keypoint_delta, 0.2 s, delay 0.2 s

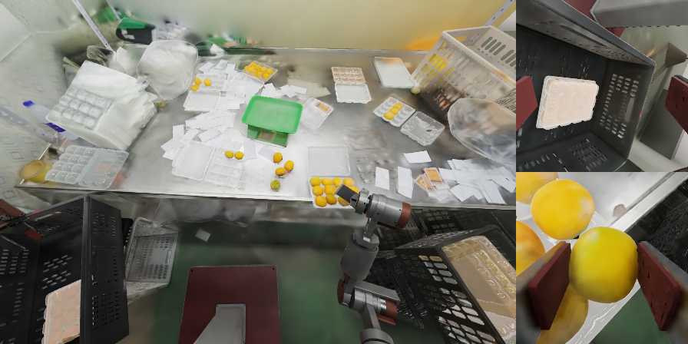R 416 688 217, 47 84 28, 70 -16 -70, 41. L -767 597 48, 51 70 -50, 49 -72 -50, 84. Camera 764, 0 89 46, 100 0 0

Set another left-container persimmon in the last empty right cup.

R500500500491502510510497491 L500500500498504502502497498
